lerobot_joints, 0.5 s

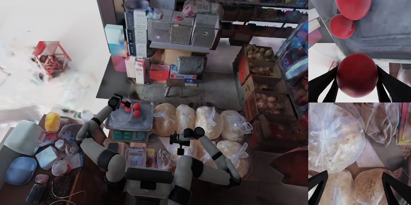R joints -4 73 -6 -141 -22 -51 -91, 308 -178 184, 0 4 -100, 1 100 4, 89. L joints -54 51 -51 -87 -32 18 -68, 577 317 224, 31 22 -93, -94 20 -26, 54. Camera -113 -14 1318, 55 3 -83, 8 -100 2
{"right_j1.pos": -4.4, "right_j2.pos": 72.9, "right_j3.pos": -5.8, "right_j4.pos": -141.2, "right_j5.pos": -22.4, "right_j6.pos": -51.3, "right_j7.pos": -90.8, "right_grip.pos": 99, "left_j1.pos": -54.3, "left_j2.pos": 50.7, "left_j3.pos": -51.1, "left_j4.pos": -87.2, "left_j5.pos": -32.2, "left_j6.pos": 17.5, "left_j7.pos": -68.1, "left_grip.pos": 60}

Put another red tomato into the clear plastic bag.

{"right_j1.pos": -4.4, "right_j2.pos": 72.9, "right_j3.pos": -5.8, "right_j4.pos": -141.2, "right_j5.pos": -22.4, "right_j6.pos": -51.3, "right_j7.pos": -90.8, "right_grip.pos": 99, "left_j1.pos": -47.3, "left_j2.pos": 40.9, "left_j3.pos": -46.9, "left_j4.pos": -71.8, "left_j5.pos": -38.7, "left_j6.pos": 10.8, "left_j7.pos": -62.2, "left_grip.pos": 59}
